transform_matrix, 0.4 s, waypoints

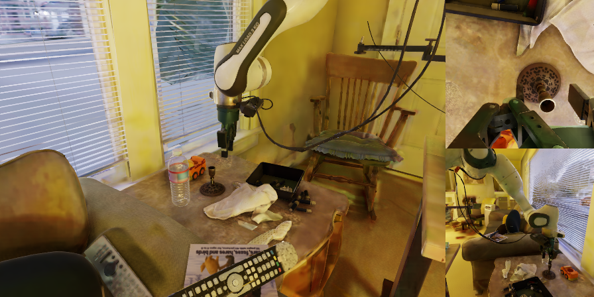R 681 64 151, 1 2 -100, -27 96 1, 54. Camera 203 788 544, 52 -75 -40, -83 -56 -1
matrix: -0.962 -0.273 0.014 0.681 -0.273 0.962 0.019 0.064 -0.019 0.015 -1.000 0.151; gripper: 0.054

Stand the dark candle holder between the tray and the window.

matrix: -0.905 -0.425 -0.004 0.729 -0.425 0.905 -0.001 0.092 0.004 0.001 -1.000 0.140
